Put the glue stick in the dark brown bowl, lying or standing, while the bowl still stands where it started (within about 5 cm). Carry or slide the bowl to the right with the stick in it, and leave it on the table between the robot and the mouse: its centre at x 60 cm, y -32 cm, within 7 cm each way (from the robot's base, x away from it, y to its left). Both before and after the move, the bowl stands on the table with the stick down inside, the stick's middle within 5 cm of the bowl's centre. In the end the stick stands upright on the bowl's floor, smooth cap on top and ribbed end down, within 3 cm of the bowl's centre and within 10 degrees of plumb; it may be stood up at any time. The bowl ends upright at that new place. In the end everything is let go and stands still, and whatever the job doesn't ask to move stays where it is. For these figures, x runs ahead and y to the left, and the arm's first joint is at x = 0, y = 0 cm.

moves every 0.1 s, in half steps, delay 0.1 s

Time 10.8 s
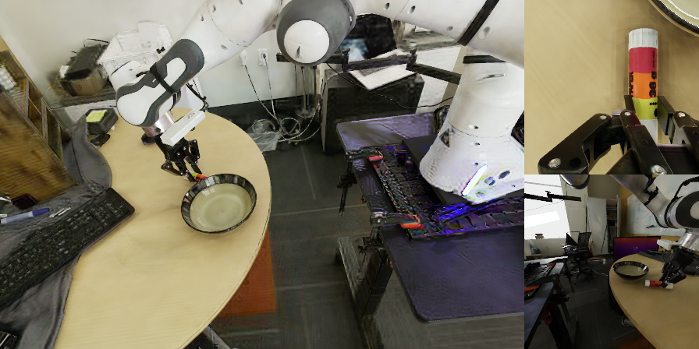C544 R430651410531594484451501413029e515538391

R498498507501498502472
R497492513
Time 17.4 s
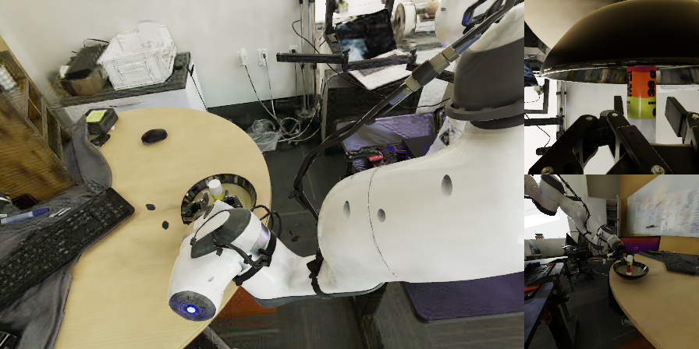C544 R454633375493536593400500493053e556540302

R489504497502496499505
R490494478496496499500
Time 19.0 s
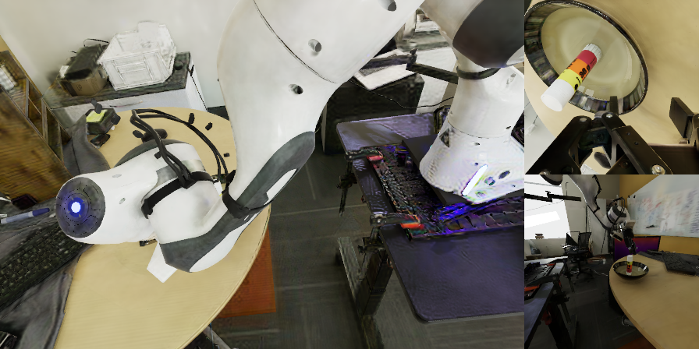C544 R437629355499582557425537445056e539508327

R504548491493478460500
R510548491498486471500
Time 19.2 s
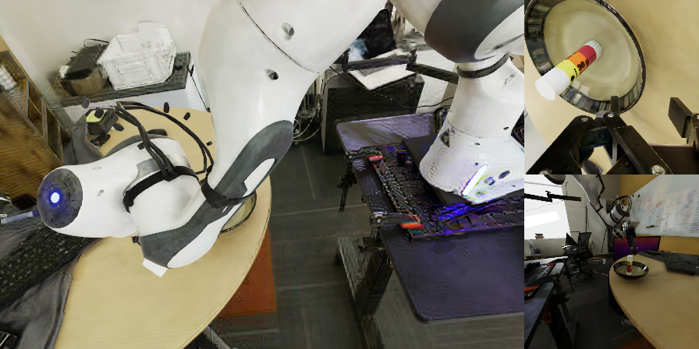C544 R436629355504584554434543438054e535509331

R516546489500492479500
R520544490500494484500
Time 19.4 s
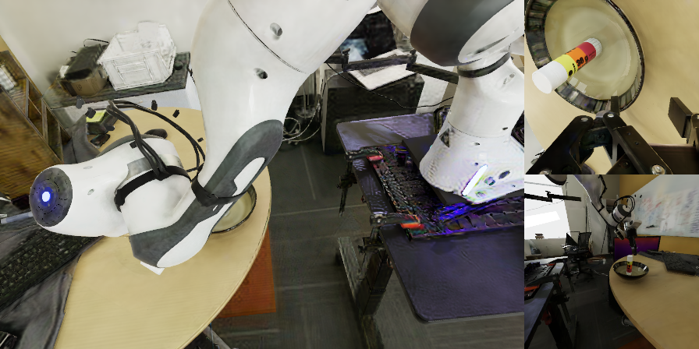C544 R435630355507584554439546435054e533511332

R521540492500496485500
R521538494501498487500
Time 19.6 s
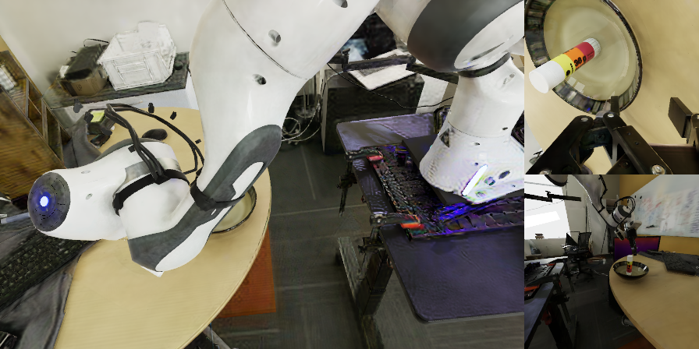C544 R434630354507584554441547435054e532512332

R522536496501498487500
R518532497500498492500
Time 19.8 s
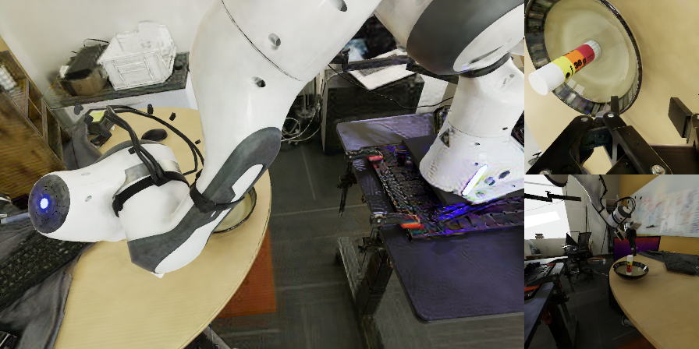C544 R435631354509584554442548434054e532513332

R512522499
R506510498
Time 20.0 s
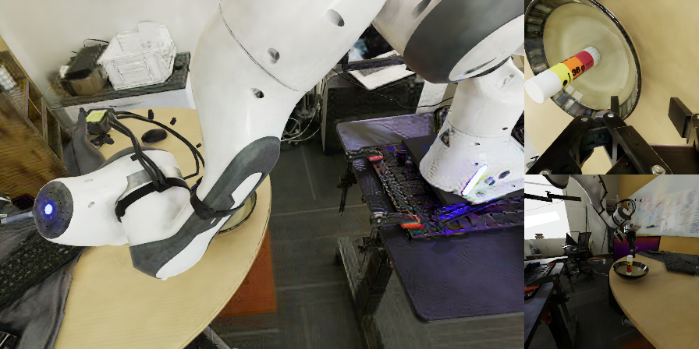C544 R437634354511584553443549434054e532515332

hold
R499492498
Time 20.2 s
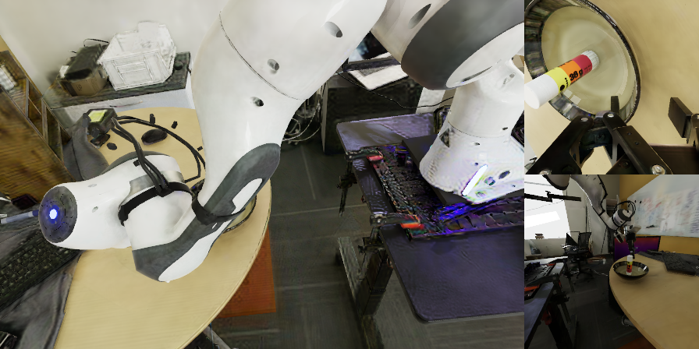C544 R437636354512584553444550434054e531516331

R500490500
R501492504
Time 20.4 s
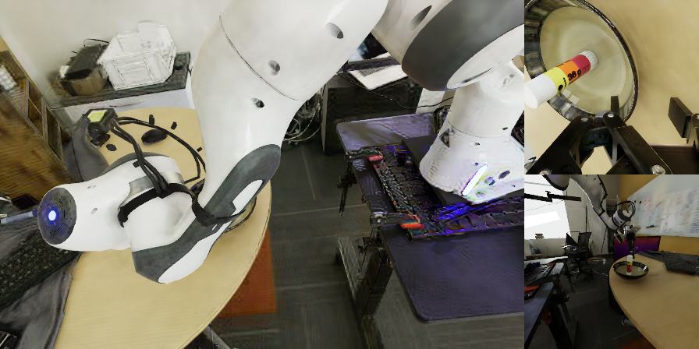C544 R437636353511584553444550434054e531516331

R503494503
R503496503
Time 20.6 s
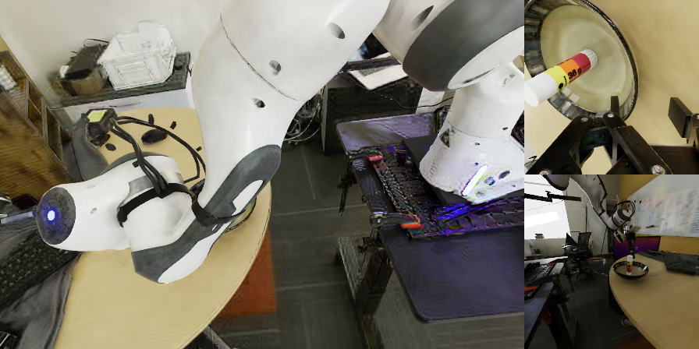C544 R437635353511584554444550434054e531516331

R505498503
R505498503
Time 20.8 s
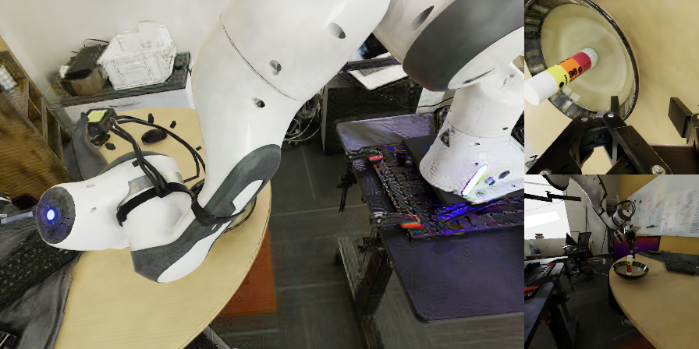C544 R437635353511584554444550434054e532516331

R506498500
R506500500
R506498500
R504498501
hold
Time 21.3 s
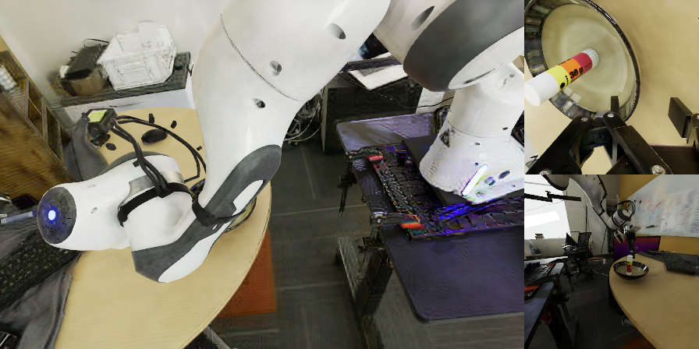C544 R437635354511583554444550434054e532516331

hold
hold
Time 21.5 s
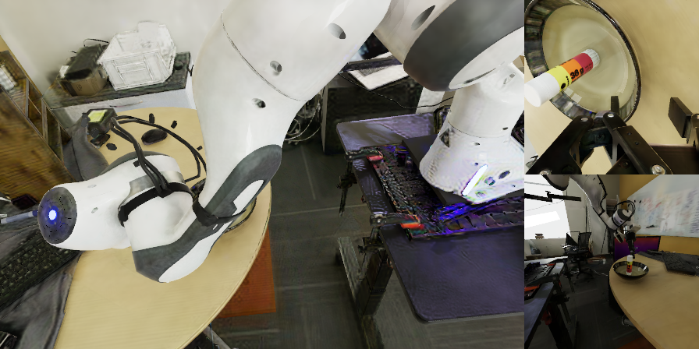C544 R437635354511583554444550434054e532516331

hold
hold
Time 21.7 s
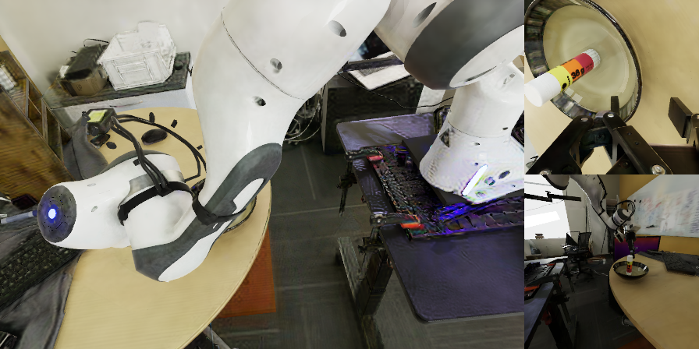C544 R437635354511584554444550434054e532515331

hold
hold
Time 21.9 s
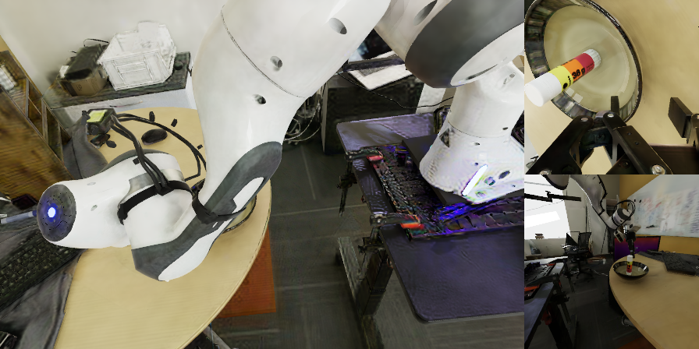C544 R437635354511584554444550434054e532515331

hold
R500514506
R501526512
R503544524500500500486
R501560533500500500486
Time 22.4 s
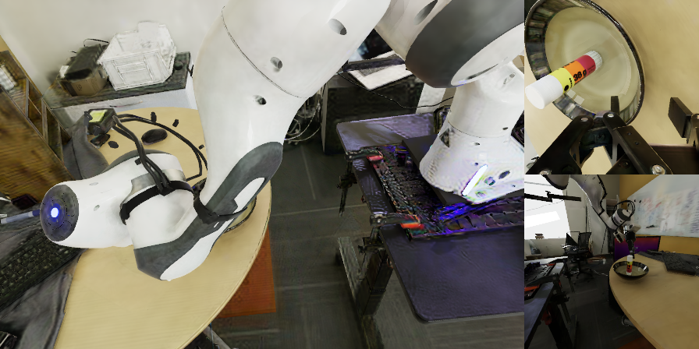C544 R438635355512583554444550434052e532515331

R499564534500500500482
R494562531499498502492
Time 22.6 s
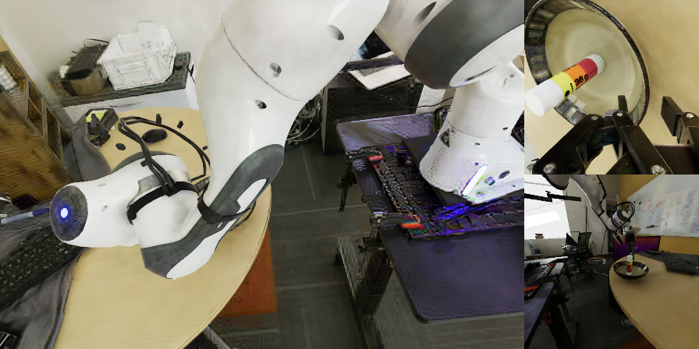C544 R440638357512583554444551435040e532516331

R489550522499498502492
R489538513
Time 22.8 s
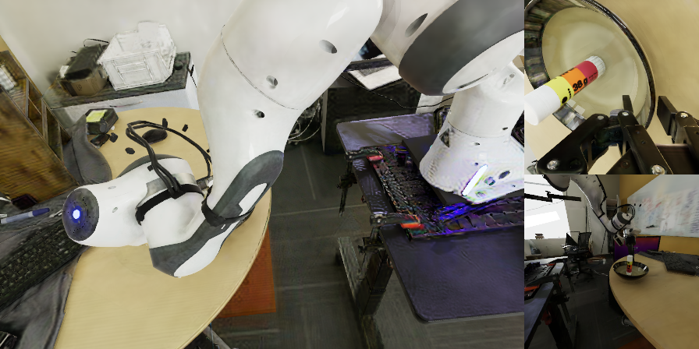C544 R440641359512583554444551435032e531517331

R487528506498500501488
R486522502498500501488
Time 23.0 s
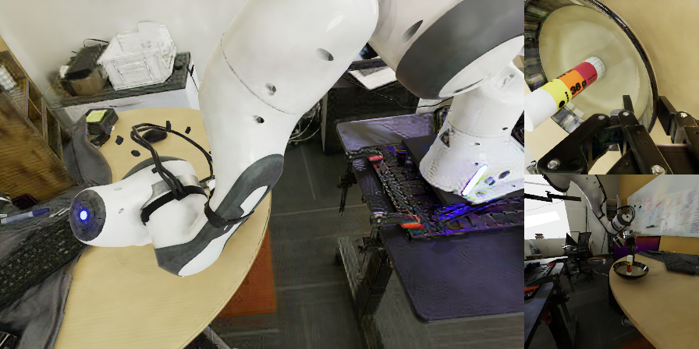C544 R440643360512583555444551435030e531518331

R486520502498500501484
R487520504498498501493
